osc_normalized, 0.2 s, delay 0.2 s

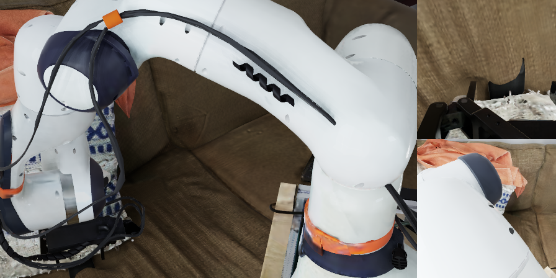R 202 508 193, 5 4 -100, -51 86 1, 85. Camera -668 27 1193, 79 19 -58, 24 -97 0

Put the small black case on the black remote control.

[0.001, -0.001, -0.002, 0.000, 0.000, 0.000, -0.95]
